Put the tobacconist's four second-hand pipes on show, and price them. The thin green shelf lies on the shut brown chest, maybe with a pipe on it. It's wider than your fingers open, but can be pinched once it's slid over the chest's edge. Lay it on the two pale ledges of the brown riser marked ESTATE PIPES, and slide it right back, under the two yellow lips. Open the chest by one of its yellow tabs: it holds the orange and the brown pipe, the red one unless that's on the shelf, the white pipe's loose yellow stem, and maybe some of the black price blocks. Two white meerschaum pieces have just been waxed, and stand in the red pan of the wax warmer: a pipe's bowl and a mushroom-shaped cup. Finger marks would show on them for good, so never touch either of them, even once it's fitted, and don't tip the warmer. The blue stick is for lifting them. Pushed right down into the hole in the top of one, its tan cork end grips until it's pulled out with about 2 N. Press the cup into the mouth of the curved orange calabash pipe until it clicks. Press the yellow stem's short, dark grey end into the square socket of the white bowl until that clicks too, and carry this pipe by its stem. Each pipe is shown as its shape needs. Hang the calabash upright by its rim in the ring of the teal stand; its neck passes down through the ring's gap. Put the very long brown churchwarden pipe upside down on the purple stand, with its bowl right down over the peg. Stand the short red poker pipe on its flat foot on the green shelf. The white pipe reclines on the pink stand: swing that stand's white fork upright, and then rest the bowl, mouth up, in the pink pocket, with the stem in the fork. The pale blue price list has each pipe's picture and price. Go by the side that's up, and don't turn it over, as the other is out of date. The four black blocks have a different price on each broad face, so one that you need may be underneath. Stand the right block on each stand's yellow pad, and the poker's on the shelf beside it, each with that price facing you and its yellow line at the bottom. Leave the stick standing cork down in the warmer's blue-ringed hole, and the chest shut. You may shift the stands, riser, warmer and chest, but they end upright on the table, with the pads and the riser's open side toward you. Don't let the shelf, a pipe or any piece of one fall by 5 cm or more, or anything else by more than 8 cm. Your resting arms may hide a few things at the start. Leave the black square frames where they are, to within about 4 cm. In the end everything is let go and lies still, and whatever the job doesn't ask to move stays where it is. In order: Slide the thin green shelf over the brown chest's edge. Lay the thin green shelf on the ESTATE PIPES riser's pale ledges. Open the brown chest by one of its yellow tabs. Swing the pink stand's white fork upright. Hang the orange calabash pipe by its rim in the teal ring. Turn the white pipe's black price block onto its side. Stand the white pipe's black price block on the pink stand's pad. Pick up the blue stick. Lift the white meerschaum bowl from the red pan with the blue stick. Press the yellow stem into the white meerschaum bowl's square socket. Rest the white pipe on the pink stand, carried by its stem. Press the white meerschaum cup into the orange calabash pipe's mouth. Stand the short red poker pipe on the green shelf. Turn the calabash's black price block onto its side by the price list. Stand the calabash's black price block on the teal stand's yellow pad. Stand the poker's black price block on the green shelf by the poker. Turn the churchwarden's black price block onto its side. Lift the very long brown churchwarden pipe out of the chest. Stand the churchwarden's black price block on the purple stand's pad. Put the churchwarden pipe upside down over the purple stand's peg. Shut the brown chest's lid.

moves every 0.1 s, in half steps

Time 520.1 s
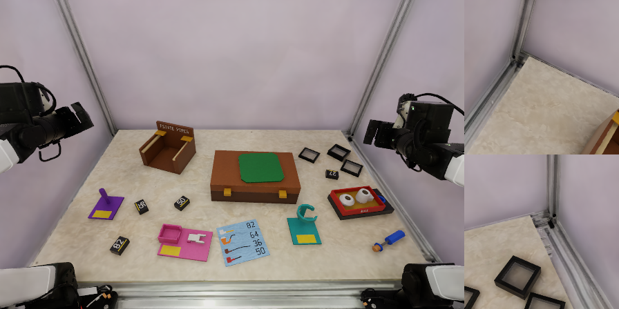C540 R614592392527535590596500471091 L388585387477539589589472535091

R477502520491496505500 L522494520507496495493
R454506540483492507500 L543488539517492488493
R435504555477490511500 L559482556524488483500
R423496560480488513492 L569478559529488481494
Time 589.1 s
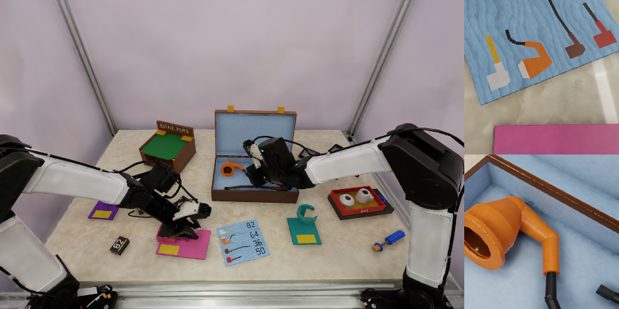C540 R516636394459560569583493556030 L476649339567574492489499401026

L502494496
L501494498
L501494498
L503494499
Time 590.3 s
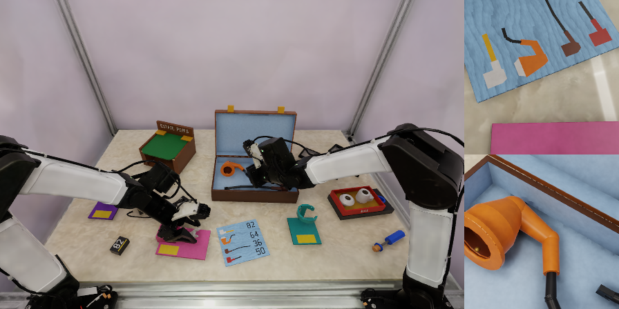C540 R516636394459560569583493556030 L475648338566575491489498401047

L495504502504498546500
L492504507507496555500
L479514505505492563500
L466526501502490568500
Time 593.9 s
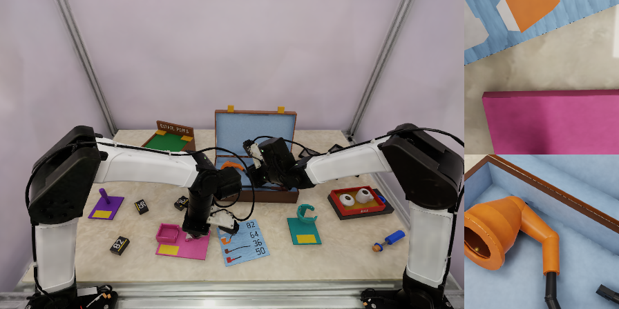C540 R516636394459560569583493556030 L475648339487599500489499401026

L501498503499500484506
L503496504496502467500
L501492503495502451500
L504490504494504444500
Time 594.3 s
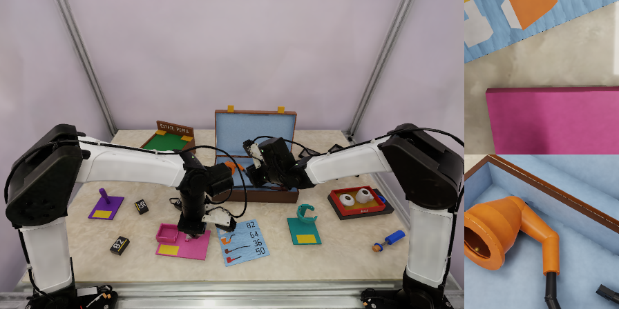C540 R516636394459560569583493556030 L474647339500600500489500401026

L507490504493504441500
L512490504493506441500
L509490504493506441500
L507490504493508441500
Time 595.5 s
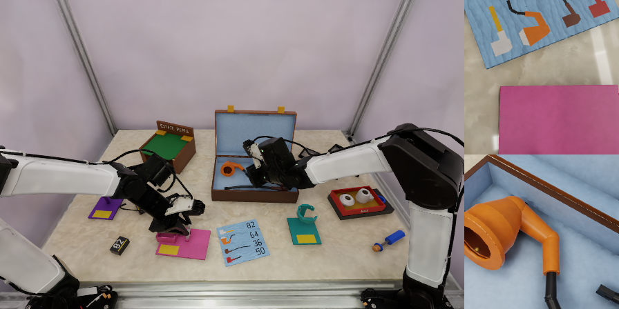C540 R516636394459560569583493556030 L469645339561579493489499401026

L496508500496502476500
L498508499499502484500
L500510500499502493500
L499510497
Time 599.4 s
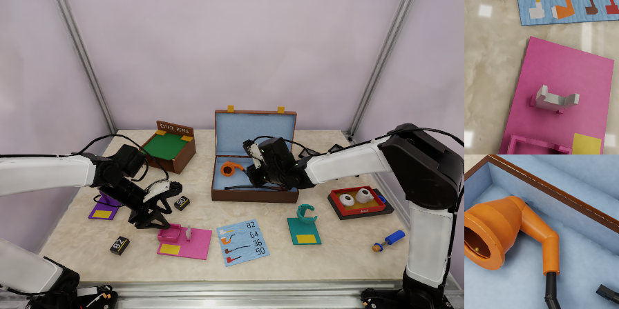C540 R516636394459560569583493556026 L456638342566575495514481403050

L460508505463450513500
L459510506463448515500
L458510504463448515500
L458510504465448516500
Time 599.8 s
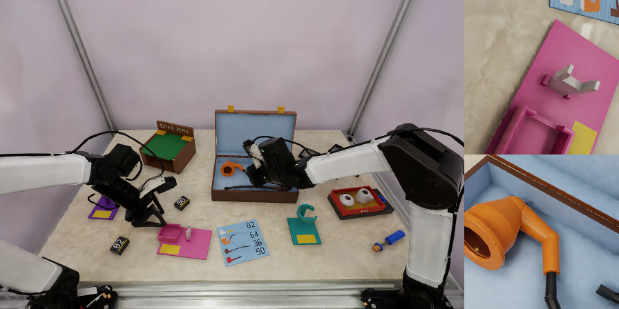C540 R516636394459560569583493556026 L452638343564577497534468411050

L458510504465448516500
L458510504465448516506
L458510504463448515506
L457510501464448514505
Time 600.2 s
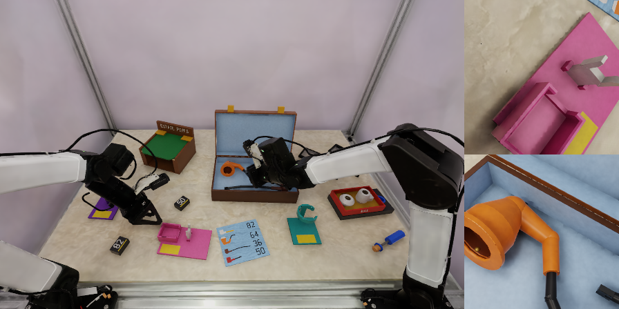C540 R516636394459560569583493556026 L448638344560580499554458427055

L455510500464448514500
L457510497466448514500
L458510495465448516500
L458508495465448516500
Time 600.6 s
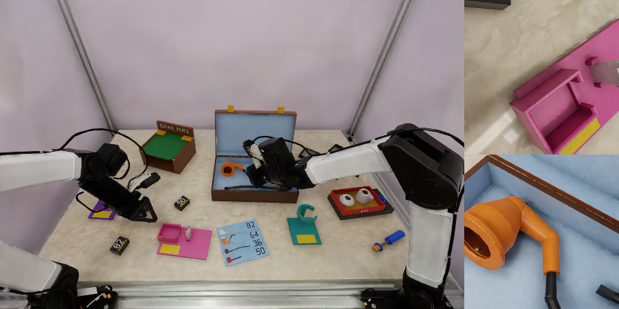C540 R516636394459560569583493556026 L443638344557582500572450452056

L458508495466446514500
L456508494466446514505
L457508492466446514505
L456508490464446514505
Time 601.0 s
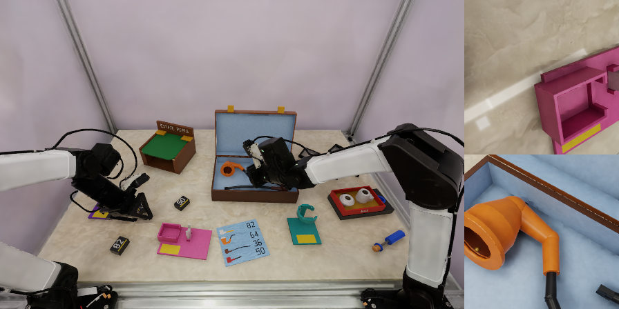C540 R516636394459560569583493556026 L438638344553584501583448479061

L457508488464446514500
L457508488464446514500
L460506487465448516500
L461506485465448516500
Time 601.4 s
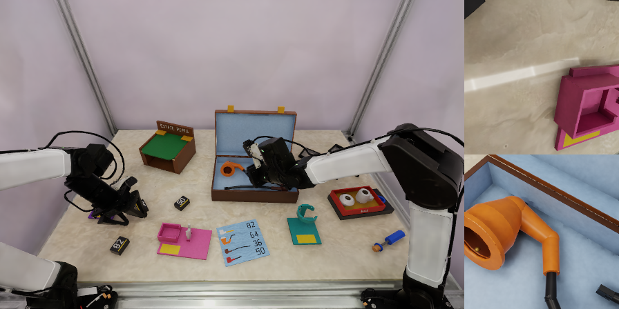C540 R516636394459560569583493556026 L434638344550587501586450507062

L459506484465448516500
L458506481466446514505
L458506481464446514505
R491510522505502494500 L459504480464446514505
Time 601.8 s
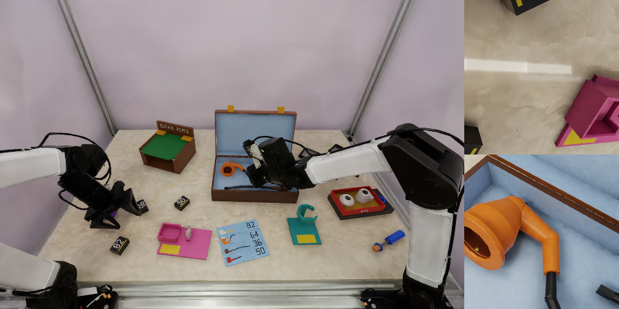C540 R516636394459560569583493556026 L429638343547588500583456535067

R482520545512502490500 L460504478464446514500
R480530559513502487500 L461506476463446515500
R482542564515502483500 L461504474463446515500
R488538556513504487500 L461504474463446515500
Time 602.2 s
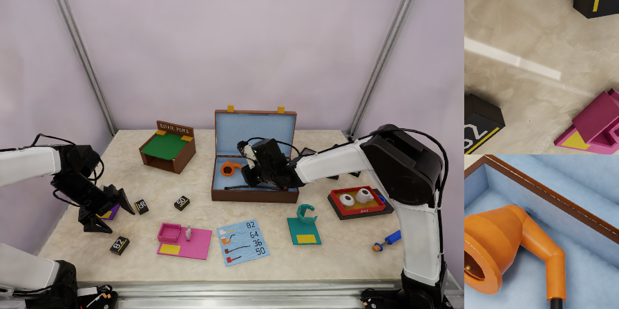C540 R512641398461560570582487556026 L425638342544590499572465560069

R491526554513504491500 L461502474465446516500
R490514553511504496500 L462502472463446515505
R489510550510504498500 L463502471463448515505
R493508541509504500500 L470504474471460513500
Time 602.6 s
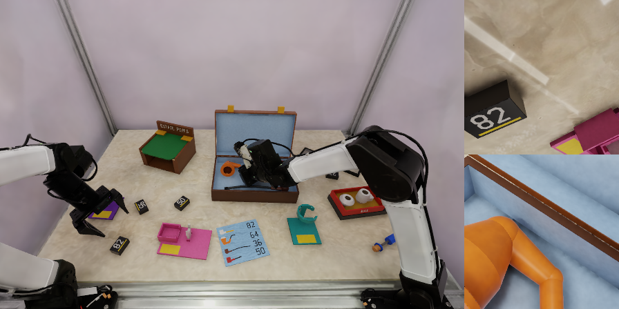C540 R511644403463559571582484556026 L421637340541591497556477579073

R494512535507504499500 L473504473474464512500
R496514531507504499500 L477504473474468512500
R492514534507504499500 L476504472474468512500
R496510531507504499500 L479504474477474511500
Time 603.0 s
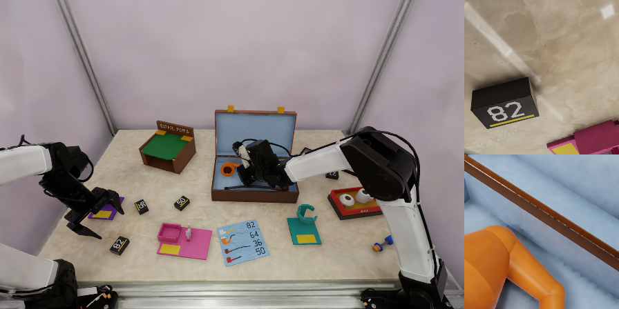C540 R510646405463559572582484556026 L419637339539592496545485588073

R500510522505502498500 L477504475477472511500
R504508515 L477502475475470510500
R504508511 L473502473474466512500
R504508511 L478502476477474511500
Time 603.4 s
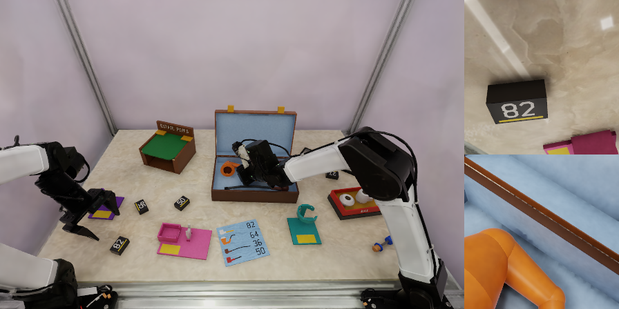C540 R509646406463559572582484556026 L417637338538592495534491593073

R505508509 L485504477482484509500
R505510509 L487504480486492506500
R505512509 L489504481488494507500
R505512507 L488504483490496506500
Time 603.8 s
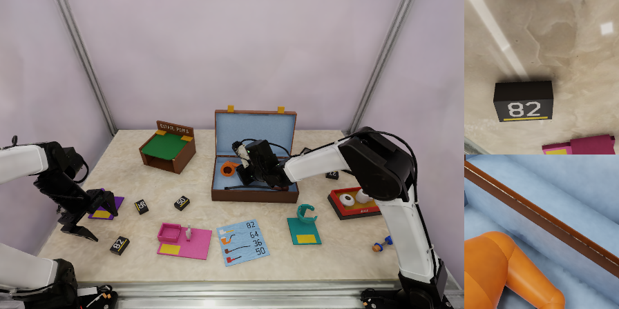C540 R509646406462558572582484555026 L416637337538592494529495596073

R505512507 L488504483490496506500
R505512507 L490504484491498505500
R506514505 L493504488494498504500
R507514504 L497502492
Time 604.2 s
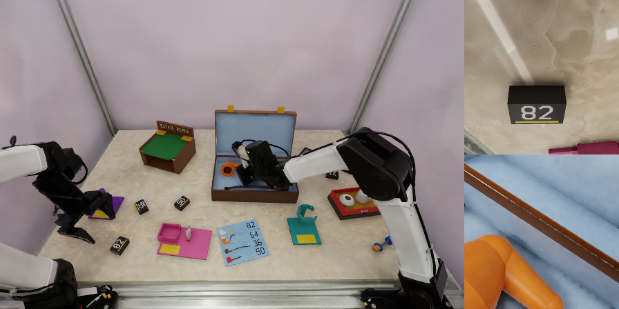C540 R509647407463557573582483555026 L415637336535593492527498596073

R505508503 L500502496
R504502502
hold
hold
hold
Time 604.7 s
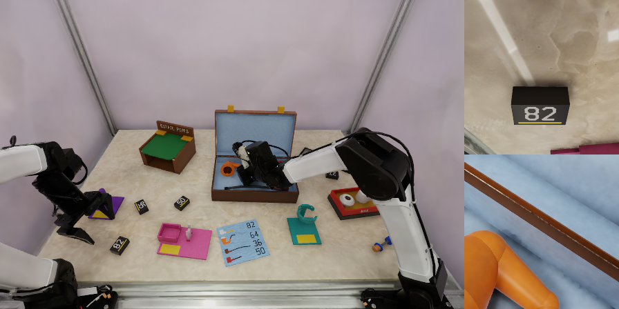C540 R510647407464557574582482554026 L415637336535593491527499596073

R501500498498500499474 L512528490496502498500
R501500498498500499474 L523554480492504498500
R501500498498500499486 L529570478494504499500
R501500498498500499487 L530572488
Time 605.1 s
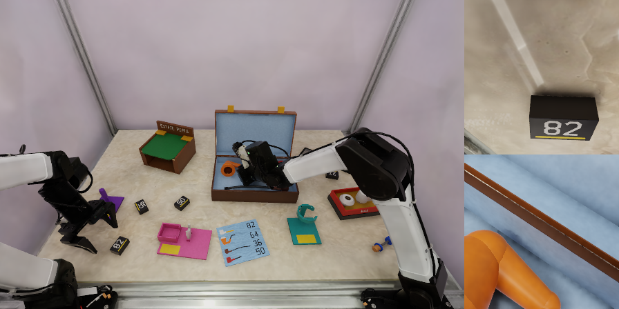C540 R510647407464557574582482554013 L417643331535593486528504596073

R501500498498500499487 L522562504
L519554512507502499500
L518548513505500498500
L520544510505502498500
